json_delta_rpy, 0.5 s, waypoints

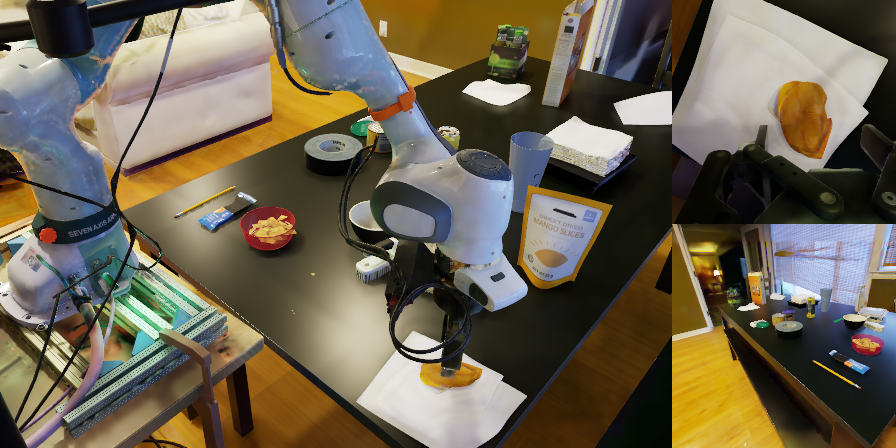R 270 -557 49, 0 1 -100, 89 46 0, 87. Camera -312 -816 716, 63 53 -57, 65 -76 0

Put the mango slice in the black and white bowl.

{"arm": {"position": {"x": 4.1, "y": -8.0, "z": -42.7}, "rotation": {"roll": -0.6, "pitch": -0.3, "yaw": 0.4}, "grip": 1.00}}
